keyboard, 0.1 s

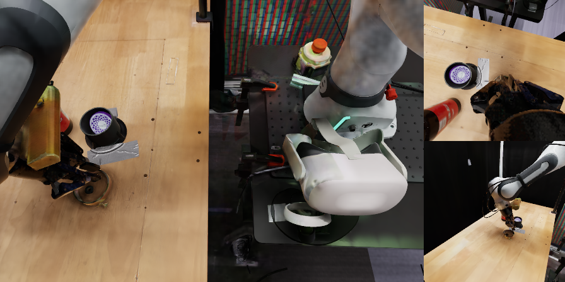R -254 541 203, 45 89 11, 26 -1 -97, 19. Camera 621, 0 89 46, 100 0 0

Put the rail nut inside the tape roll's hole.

> d12 r1 w5 e1 x1
